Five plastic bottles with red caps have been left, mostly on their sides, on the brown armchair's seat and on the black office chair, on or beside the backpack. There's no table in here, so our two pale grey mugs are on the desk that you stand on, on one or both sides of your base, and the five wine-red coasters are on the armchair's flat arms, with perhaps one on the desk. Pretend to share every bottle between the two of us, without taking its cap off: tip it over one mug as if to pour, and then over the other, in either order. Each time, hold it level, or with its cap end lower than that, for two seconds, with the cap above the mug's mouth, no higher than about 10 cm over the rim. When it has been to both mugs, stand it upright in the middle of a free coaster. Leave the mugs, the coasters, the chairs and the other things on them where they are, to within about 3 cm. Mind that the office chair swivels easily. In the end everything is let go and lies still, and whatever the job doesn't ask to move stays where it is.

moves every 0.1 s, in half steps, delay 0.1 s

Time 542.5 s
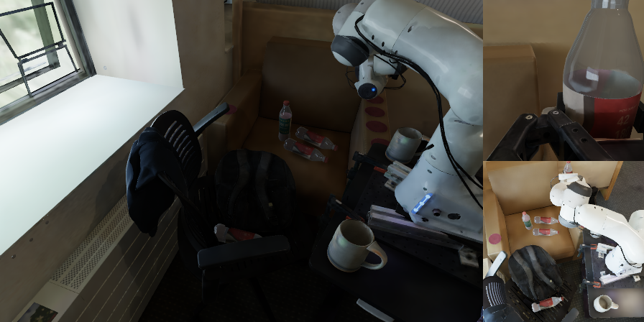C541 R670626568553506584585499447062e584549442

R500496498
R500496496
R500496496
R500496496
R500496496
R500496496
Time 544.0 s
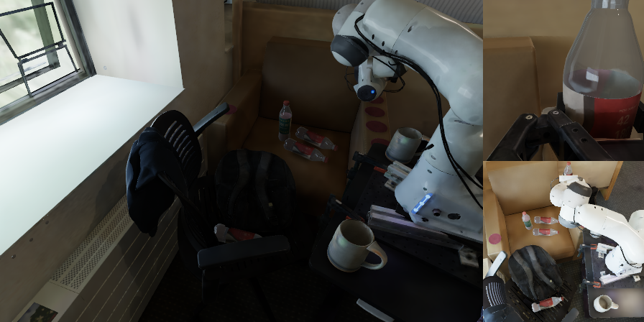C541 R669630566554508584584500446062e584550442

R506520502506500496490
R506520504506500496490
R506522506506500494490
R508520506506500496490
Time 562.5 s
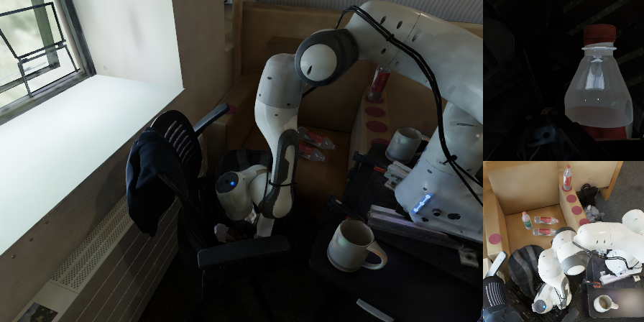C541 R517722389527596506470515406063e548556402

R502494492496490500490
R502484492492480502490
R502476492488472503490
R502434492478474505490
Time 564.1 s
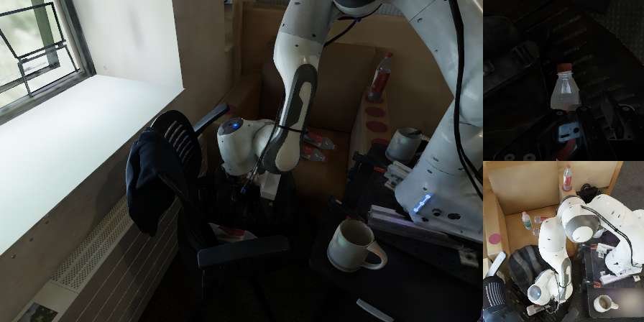C541 R515683385522597491472497404015e562524414

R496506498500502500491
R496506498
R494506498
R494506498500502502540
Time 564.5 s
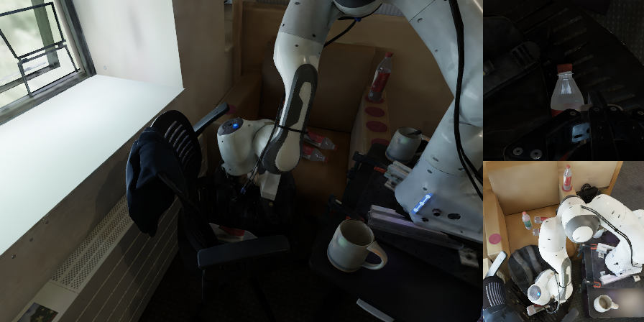C541 R515683385522597491472497404001e562524414

R494504498500502502540
R494504498500502502540
R494504498500502502540
R494504498500502502540
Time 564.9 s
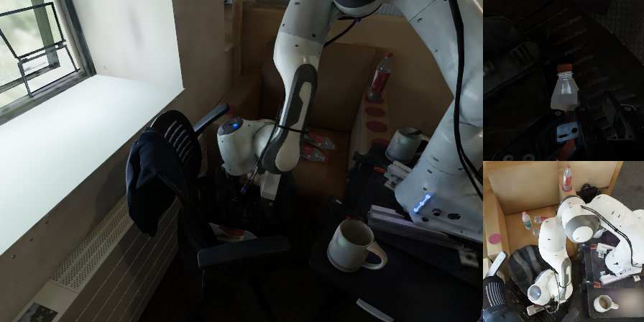C541 R515683385522597491472497404027e562524414

R494504498500502502540
R496504498500502500540
R496504498500502500539
R498504498500500500529
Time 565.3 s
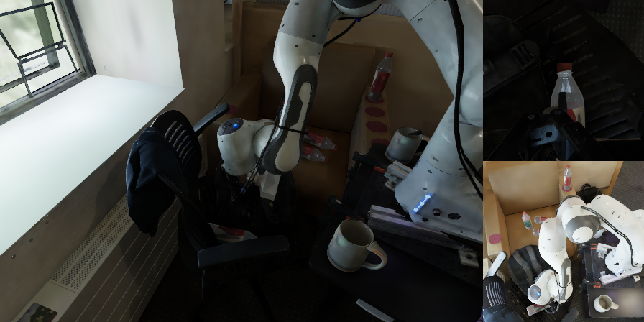C541 R514683385522597491472497404064e561524414

R498504500500500500520
R500502500500500500511
hold
hold
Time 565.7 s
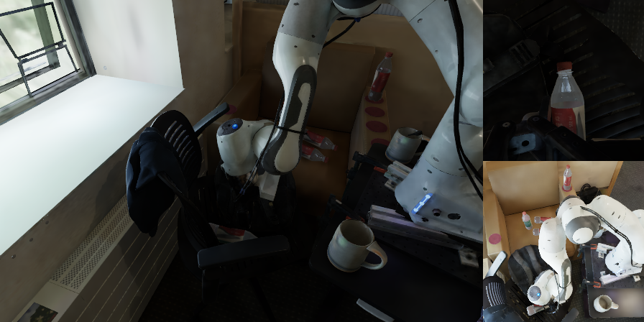C541 R514683385522597491472498404089e561524414

hold
R500516500498498502484
R502530502498496502484
R504558506500492504487
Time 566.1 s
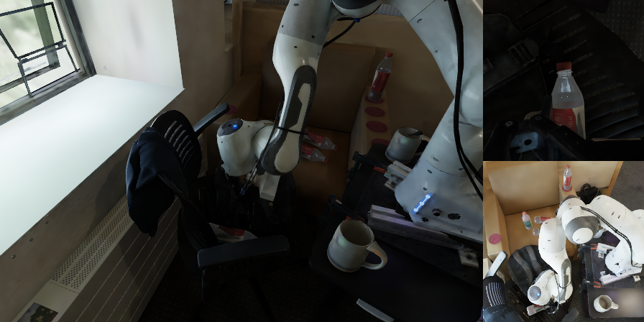C541 R514684385522597491472497404086e561524414

R506580508500486506500
R504580508500484508500
R506588504500486506500
R504592504500488506500
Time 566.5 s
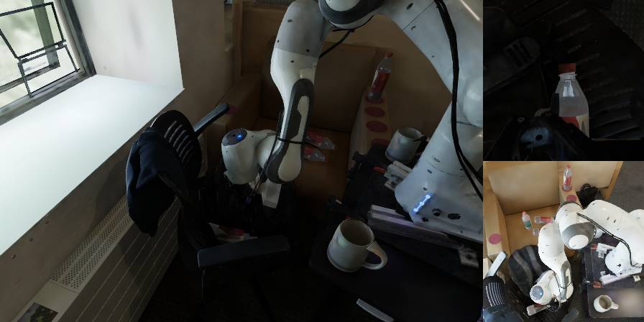C541 R516693386520598491474496403072e558532413

R504596504500488506500
R506600500502490504500
R508602496502492504500
R506592494502494504500
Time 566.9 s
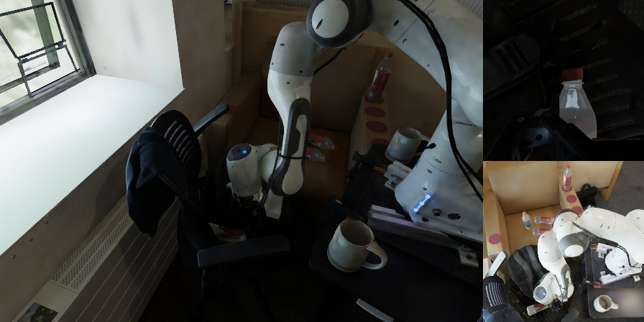C541 R518706386519598492478496403072e554542412

R504582494
R502566496
R500554498
R496540500
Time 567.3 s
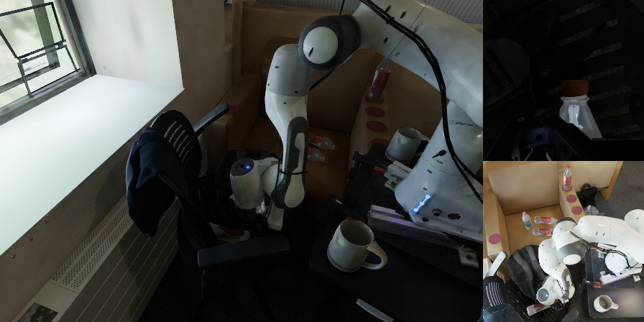C541 R519717385518598492479496402072e552551410

R494530500
R484518501
R476510501
R468506501
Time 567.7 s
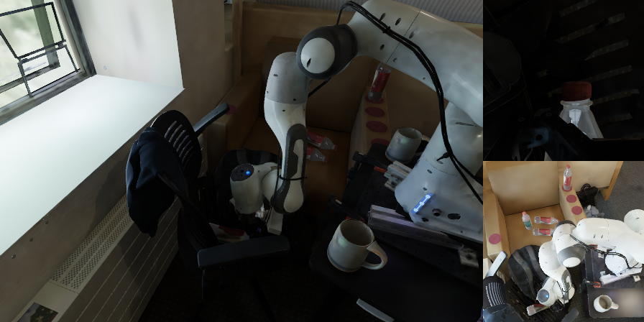C541 R519722385518598492479496402072e551556410

R462504500
R460504500
R460504502
R462502502
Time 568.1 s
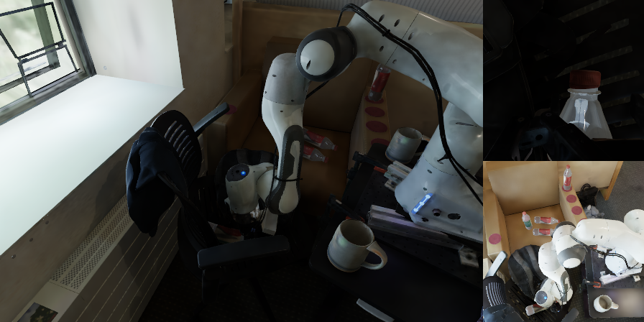C541 R514722386516598493479497402072e551557409

R468502501
R474502499
R478502499496498496500
R482500499496498496500
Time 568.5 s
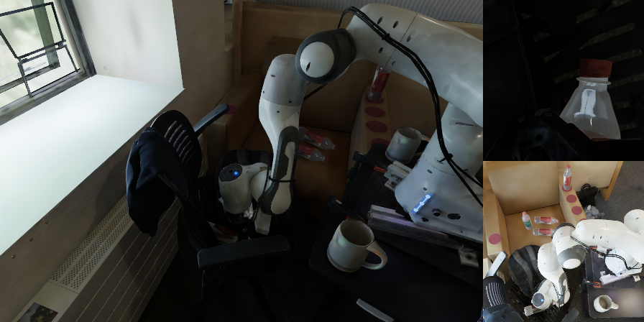C541 R509722387516599495479498402072e551559409

R482500499494498496500
R486500497494498496500
R488500497494498496500
R490498496494498496500
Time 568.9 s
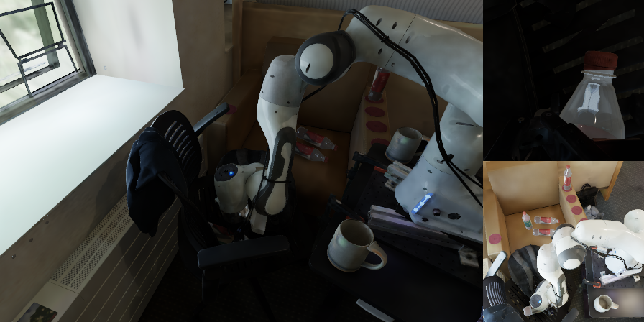C541 R506723387516599495479498402072e551560409

R494498496494498498500
R496498496494498498500
R500498496494498496500
R502498496494498496500
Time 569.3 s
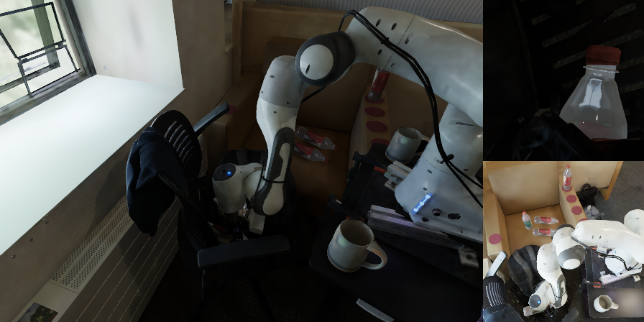C541 R505723387516599495479498402072e551561409

R502498494496498496500
R502496494496498496500
R502498496
R502498496
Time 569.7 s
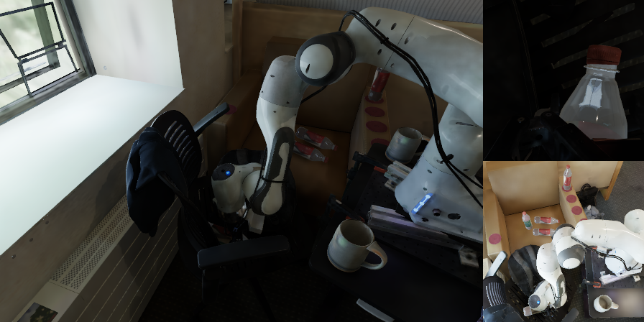C541 R505722387517598494479497402072e551561409

hold
hold
hold
hold
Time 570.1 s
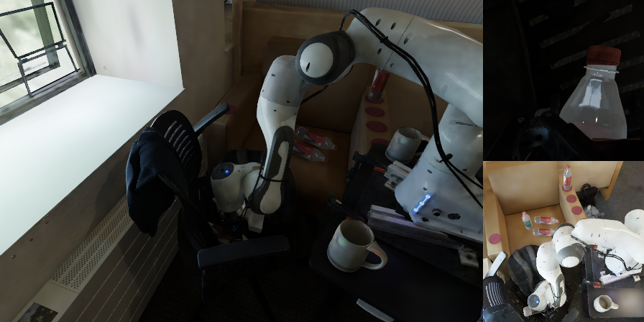C541 R505722387518598492479496402072e552561410

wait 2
R498500502
R494500502
R488500505502504506500
R482498507502506510500
R474498509505512520500
R469500513509518528500
R471500515511520532500
R475496515513520531500
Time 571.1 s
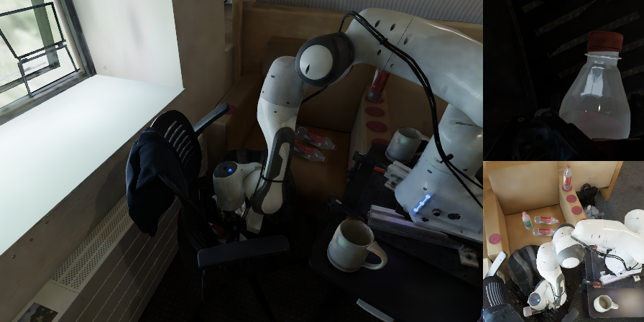C541 R501723388509599492474495404072e551562409

R479490513511516526500
R481486513509510518500
R485482515507506512500
R483480517504504510500
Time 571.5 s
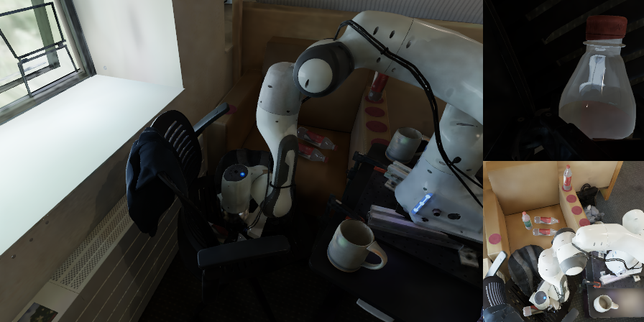C541 R497724388498600496466495406072e548562404

R481482517504502508500
R483482517504500506500
R487484515504500504500
R489484515
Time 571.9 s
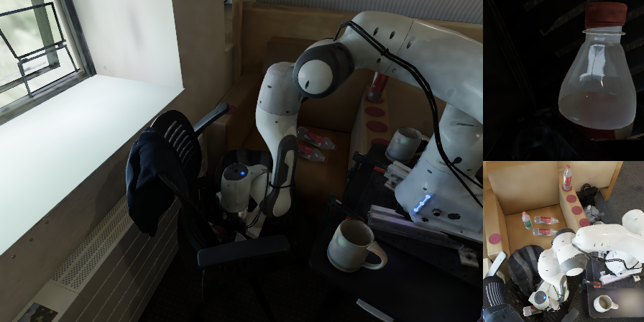C541 R495724389496600496465495406072e548562403

R493486512
R496486510
R498488508
R500488508
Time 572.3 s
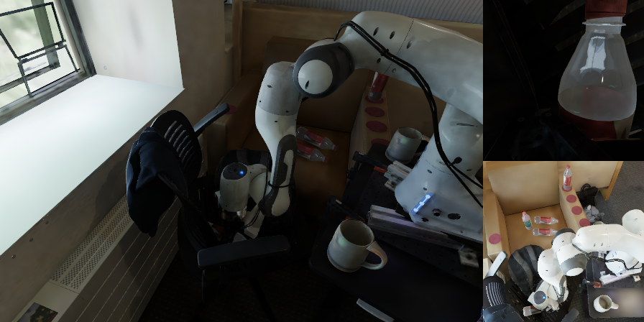C541 R494723390495600496465495406072e548562403

R500488508
R500488508
R500488508
R500490508
R502492506
R506494502
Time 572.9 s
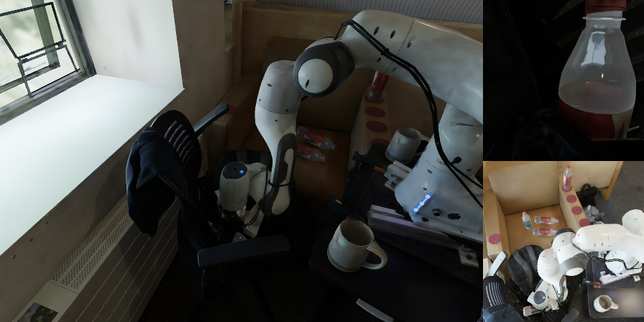C541 R493722391494600497465496406072e548561403

R508496500
R508498498
R504498496
R502500496
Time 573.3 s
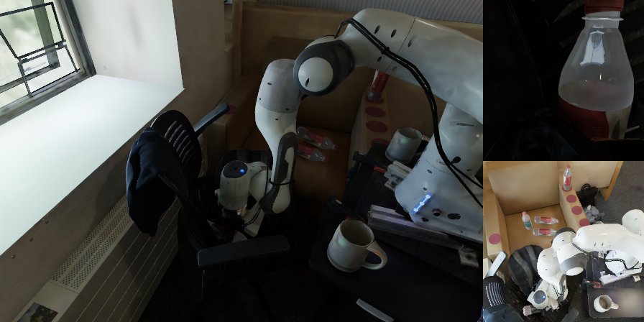C541 R494722391495600498465496406072e548561403

hold
hold
hold
hold
R498500498500500502460
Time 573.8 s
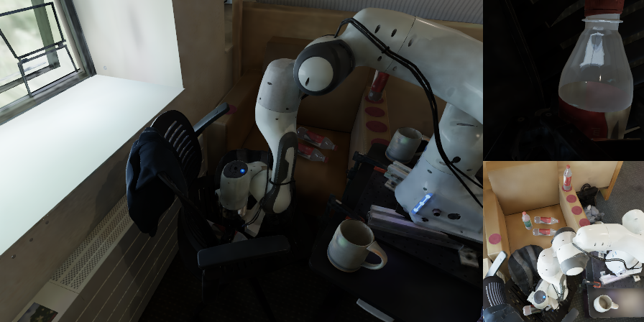C541 R494722391495600498465496406072e548560403

R498500498500500502460
R498500498500500502460
R498500498500500502460
R498500498500500502460
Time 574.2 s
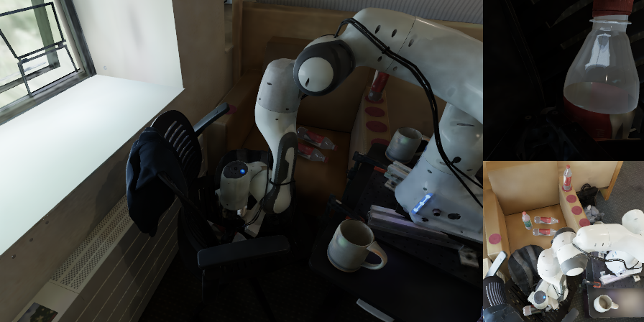C541 R494722391495600498465497406064e548560403

R498500498498500502460
hold
hold
hold
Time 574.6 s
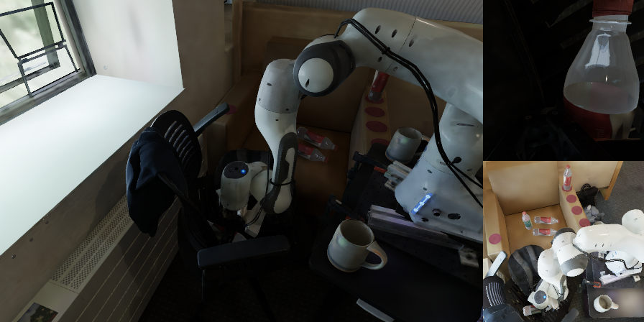C541 R494722391494600498465496406063e548560402

hold
R502496490500496500490
R505490482500494500490
R519470471500492498490
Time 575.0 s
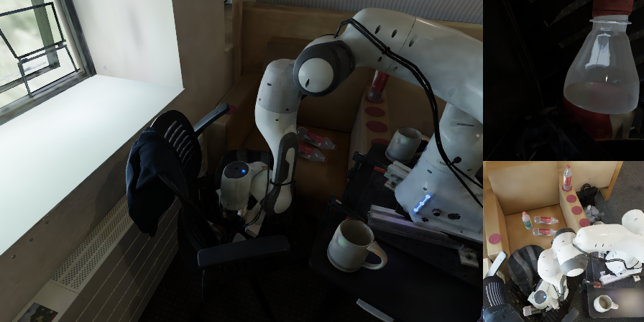C541 R494722390494600498466496406063e548560402

R530450463500490498490
R537414478502490498490
R538384500504490498490
R531374527506490498490
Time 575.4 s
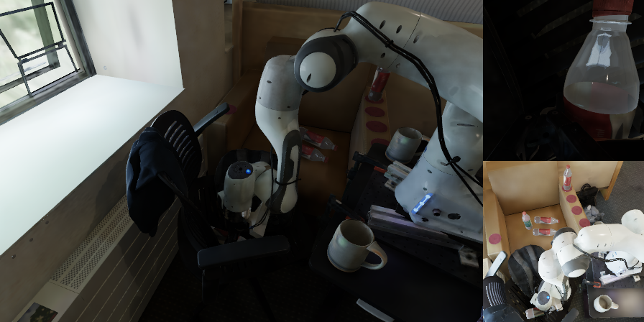C541 R497717384494600495470494405063e547554400

R524374543506490498490
R520398545504492498490
R520422541502492496490
R519452529502492494490
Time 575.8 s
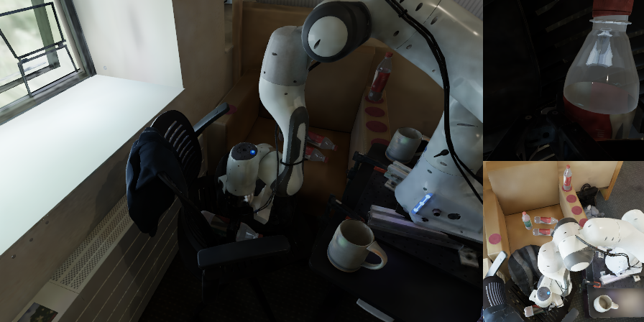C541 R498703387492600497473495404063e549541401

R515474517502494494490
R510486510502494496490
R506492506502494496490
R502492506502494496490
